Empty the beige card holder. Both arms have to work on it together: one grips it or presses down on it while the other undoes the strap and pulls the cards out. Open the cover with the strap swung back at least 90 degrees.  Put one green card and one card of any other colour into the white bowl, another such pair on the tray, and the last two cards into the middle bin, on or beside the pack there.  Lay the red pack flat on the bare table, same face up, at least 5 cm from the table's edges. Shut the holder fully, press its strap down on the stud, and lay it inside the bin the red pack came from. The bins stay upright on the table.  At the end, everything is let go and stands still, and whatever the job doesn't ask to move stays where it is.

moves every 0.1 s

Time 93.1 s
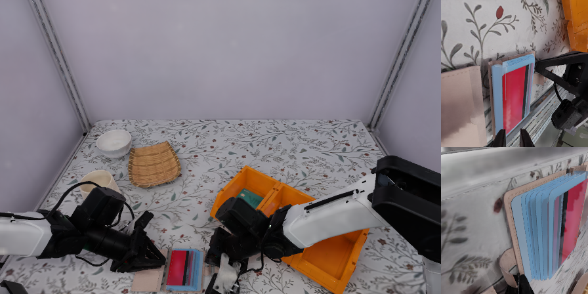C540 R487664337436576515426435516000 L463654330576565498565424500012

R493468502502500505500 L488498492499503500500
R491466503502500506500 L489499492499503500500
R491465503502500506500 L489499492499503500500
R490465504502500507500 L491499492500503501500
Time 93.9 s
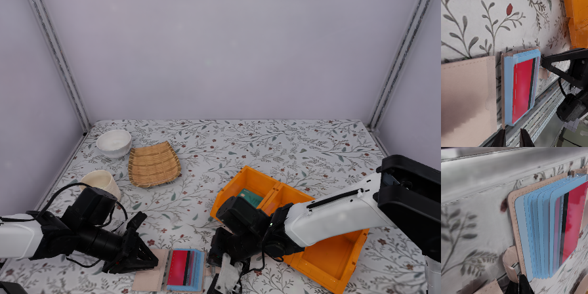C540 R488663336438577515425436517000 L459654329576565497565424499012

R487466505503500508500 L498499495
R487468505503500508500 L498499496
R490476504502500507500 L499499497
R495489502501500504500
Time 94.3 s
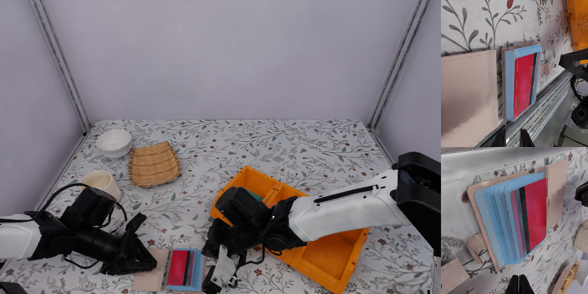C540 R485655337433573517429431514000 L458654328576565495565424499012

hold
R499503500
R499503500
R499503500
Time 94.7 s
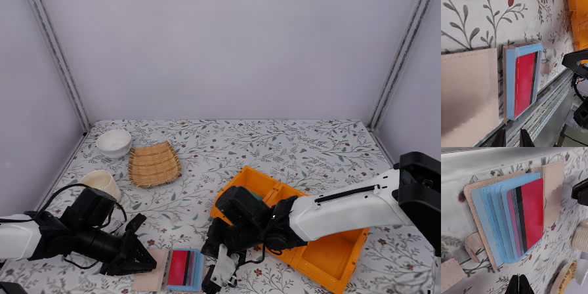C540 R485654337433572517429431514000 L458654328576565495565424499012

R499503500
R500503499
R501504499
R502505499
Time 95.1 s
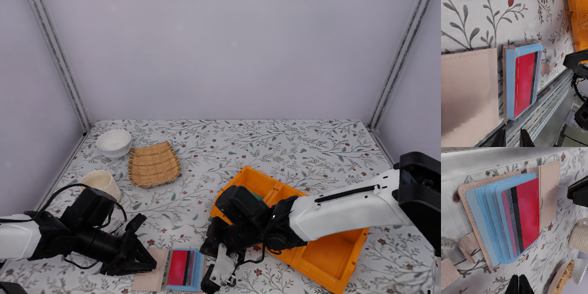C540 R484653338432571517430430514000 L458654328576565495565424499012

R502505499
R502506499
R503506499
R502506499
R503505499
R502505499
R502504499
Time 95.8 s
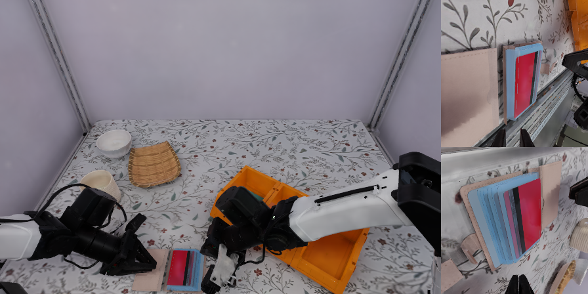C540 R484654337432571517430430514000 L458654328576565495565424499012

R501503500
hold
hold
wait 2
L508504503500501499500
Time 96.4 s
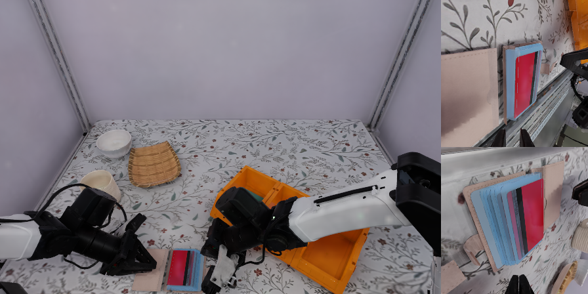C540 R485655337432572517430430515000 L458654328576565495565424499012

L514508504500502499500
L515508504
L516508502
L516505503
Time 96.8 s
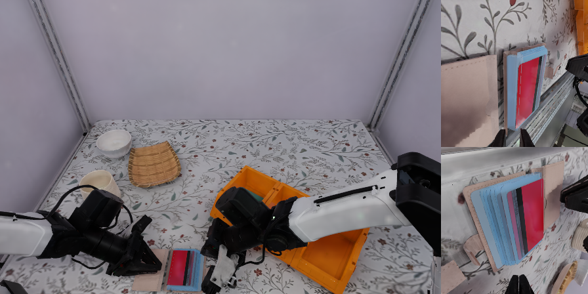C540 R485655337432572517430430515000 L461657328576565493565424499012

L514506504
L511508504
L509509504
L509509503
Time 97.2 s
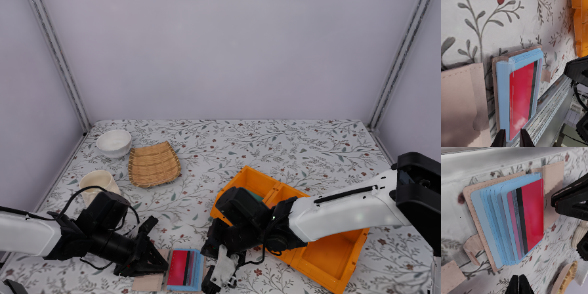C540 R485655337432572517430430515000 L465658328577563492563423498012

L506509502
L505509502
L504509502501499502500
L503509501501499503500
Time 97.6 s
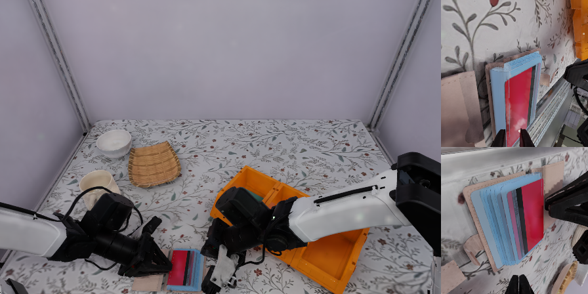C540 R485655337432572517430430515000 L466659329577563492563422498012

L501508501501499503500
L501506501501499503500
L501505502501499502500
L500505502
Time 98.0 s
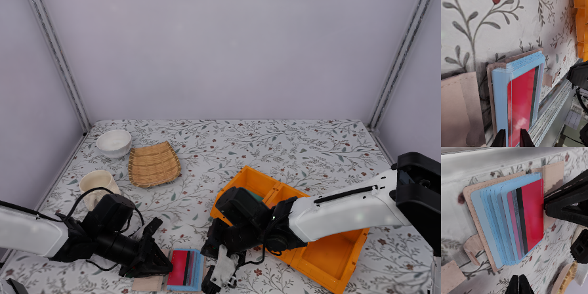C540 R485655337432572517430430515000 L467660329577563492563423498012

L500505501
L500504501
L500502501
hold
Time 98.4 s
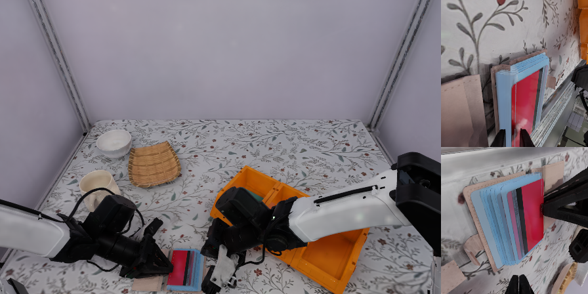C540 R485655337432572517430430515000 L467661329576564493564424497012

hold
hold
hold
L500500500500500500495
L500500500500500500495
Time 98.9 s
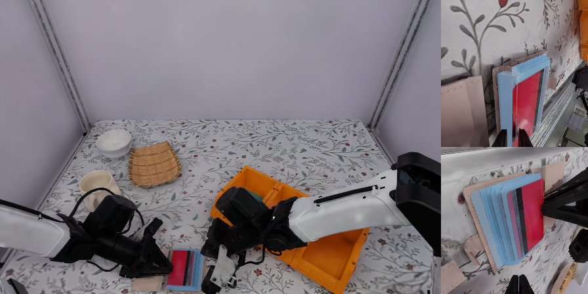C540 R485655337432572517430430515000 L467661329576565494565424498007

L500500500500500500495
L500500500500500500495
hold
hold
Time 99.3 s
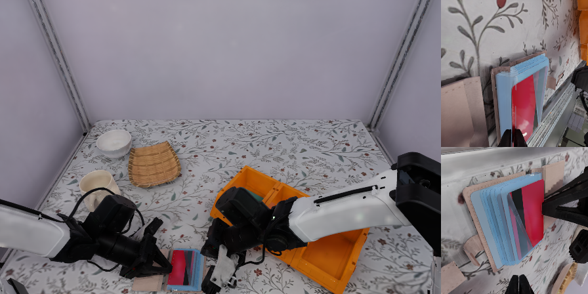C540 R485655337432572517430430515000 L467661329576564494564424497002

hold
hold
L500501499500500500507
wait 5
L497497499500500498500
L494494500499500496500
L490490499499500493500
L487485498499500491500
L486482498500501489500
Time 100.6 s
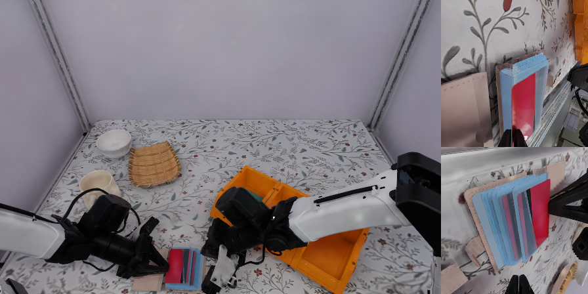C540 R485655337432572517430430515000 L465659330579562495562421499002

L487480497500502487500
L491485495500504490500
L494491493499504493500
L498493492499505495500
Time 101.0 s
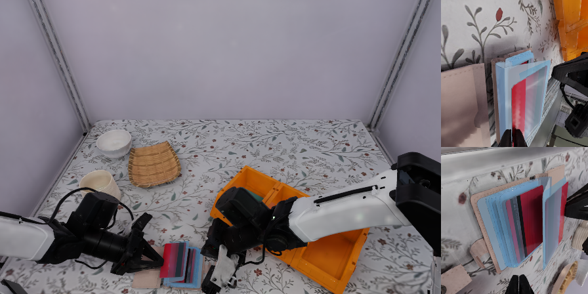C540 R485655337432572517430430515000 L462656331583556496556417499002

L498495492499504496500
L498496493499504497500
L498496494499503497500
L498497494499503498500
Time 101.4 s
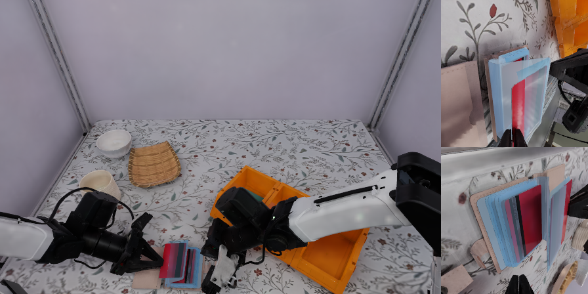C540 R485655337432572517430430515000 L462655330584554495554416498002

L498499495
L499500496
L499501497
L500501498
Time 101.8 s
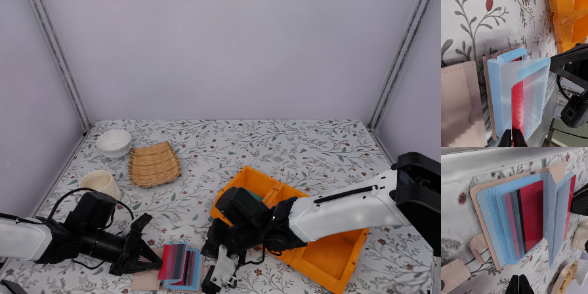C540 R485655337432572517430430515000 L462654329584553493553415498002

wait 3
R491503500
R482506500
R474507500
R471506500
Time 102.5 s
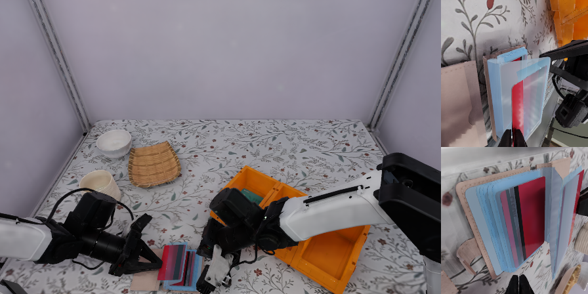C540 R481658339433572516429431515000 L462654329584553493553415498002

R471503498
R473501497
R481500498
R489499498
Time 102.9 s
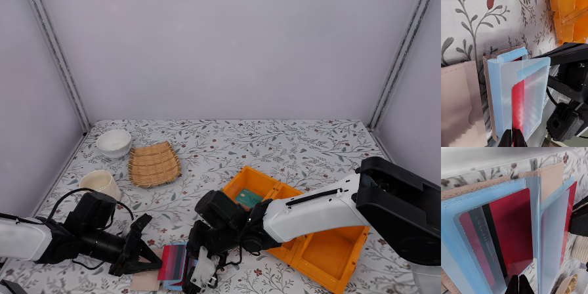C540 R474659339432572516430430514000 L462654329584553493553415498002

R498503498500502499500
R501507497
R505511497499501497500
R509515497499501495500
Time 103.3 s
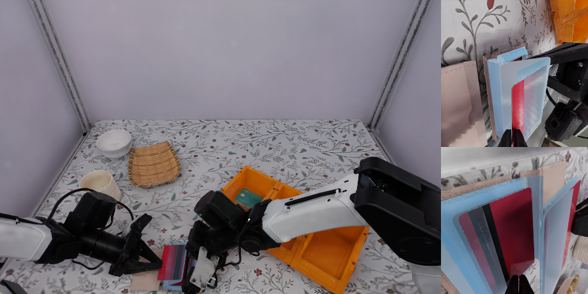C540 R474660339433572516429431514000 L462654329584553493553415498002

R513519496499501494500
R516521496499501493500
R515520495499501493500
R514519494499501493500
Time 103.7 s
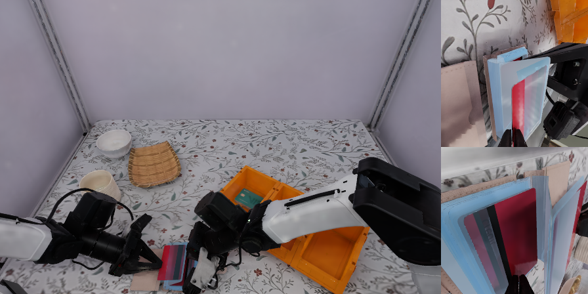C540 R474660339433573516429431514000 L462654329584553493553415499002

R514519494499501493500 L494500501501499497500
R514519494499501493500 L489499502500499495500
R514519494499501493500 L484498501500500492500
R514519494499501493500 L483494502501501490500
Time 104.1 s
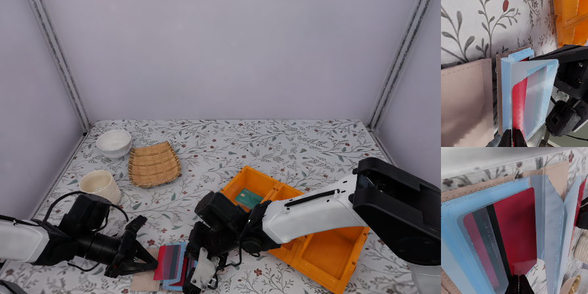C540 R474660339433572516429431514000 L458655329586551494551414502002

R514519495498501493500 L481492500502503490500
R515519495498501493500 L479492499502503491500
R515519494498501492500 L476491497502504491500
R515519494498500492500 L475491495502505492500
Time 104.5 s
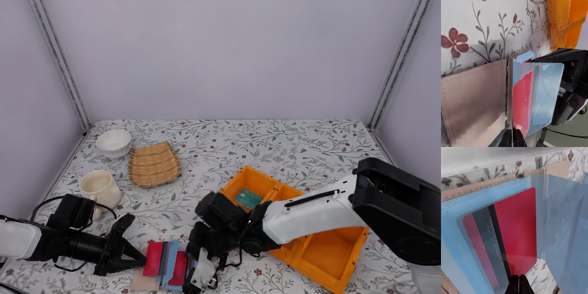C540 R474660339432572516430430514000 L451655331588547497547412502001

R515519494498500492500 L477489493501506493500
R515519494498500492500 L481486494501506495500
R508511494498501495500 L486485492500506497500
R502504495499501497500 L490487491499505498500
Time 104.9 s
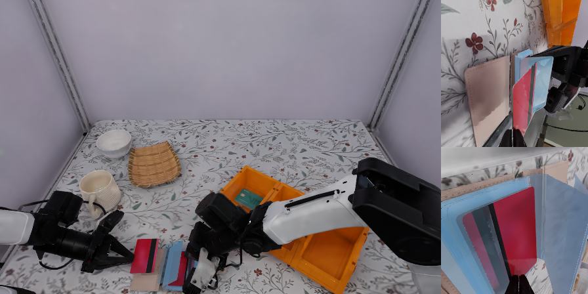C540 R474660339432572516430430514000 L445653332589546496546411499001

R501503495499501497500 L494490490498504499500
R498499497499501498500 L496489493499503499500
R495496498499501499500 L496488496499502500500
R492494498499501500500 L496488499
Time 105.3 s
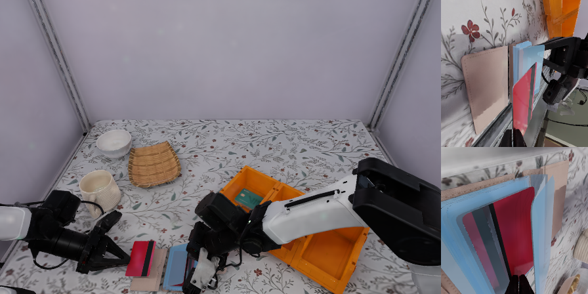C540 R474660339433572516429431514000 L444651330588546493546411498001

R492493498 L496490500500500500500
R489491498 L497494499
R486490498 L497496500
R484488498 L498497501
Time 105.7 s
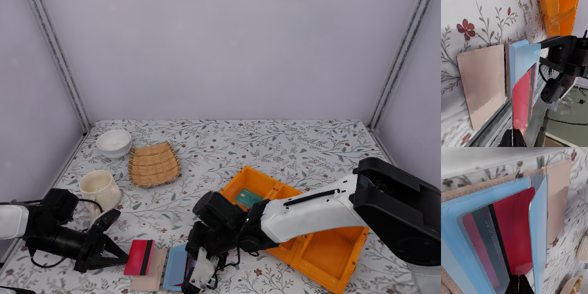C540 R474660339435574516427433515000 L443649330588547493546411497001

R482487499500500503500 L498497501
R483487499501500504500 L498497502
R484487499501500505500 L498497502
R485487499501500505500 L499498502
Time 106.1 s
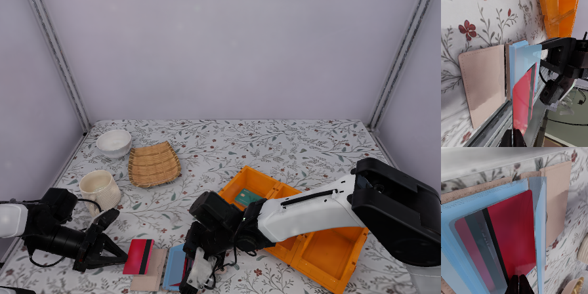C540 R473660339436575516427434515000 L443649330588547493547412498001

R485487499500500505500
R485487499500500505500
R485487500500500505500
R487487500501500505500
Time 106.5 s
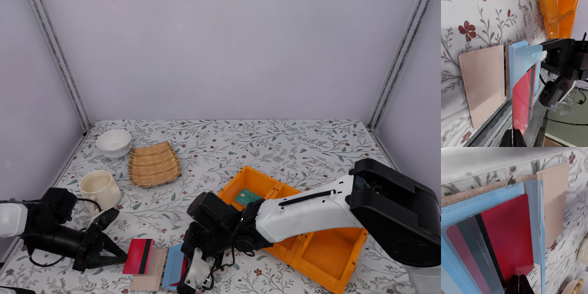C540 R472660338436575516427434516000 L443649330588547493547412498001

R490487501501500505500
R493488503501500504500
R494489504501500504500
R494490504502500504500
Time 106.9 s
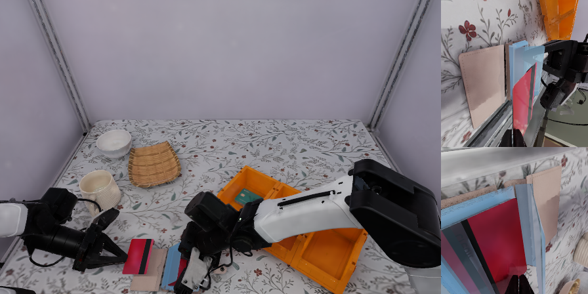C540 R471659338435574516428433516000 L443649330588547493547412498001

R496492503501500503500
R498494502
R498495502
R498495501
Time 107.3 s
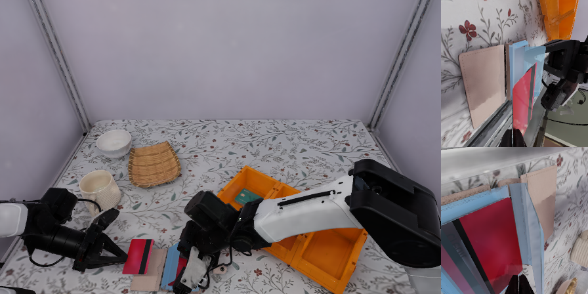C540 R470658338434573516429432515000 L443649330588547493547412498001

R499496500
R500497500
R500497500
R500498499
R500498499
R500498499
R500498499
R500498499
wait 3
L501492502499501504500
L502484504500502508500
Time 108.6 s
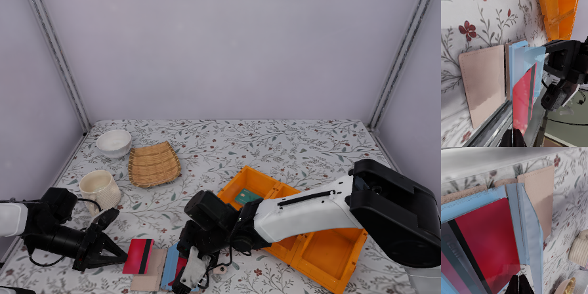C540 R470658338433573516429431515000 L443648331588547493547412498001

L499471509500501509500
L494465510500499509500
R496496500 L490477519497497509500
R491494501 L489492527495495509500
